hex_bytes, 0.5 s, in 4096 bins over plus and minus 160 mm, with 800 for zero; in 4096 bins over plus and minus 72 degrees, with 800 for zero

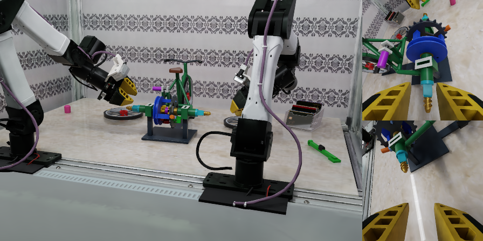R 168 296 1187, -76 64 11, 47 42 77, 31. L -151 264 1236, 86 50 6, -22 47 -85, 30. Camera 398, 0 27 96, 100 -1 0

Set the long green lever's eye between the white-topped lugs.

319A844235C26979EBB9093082975F80F8927D4AD3
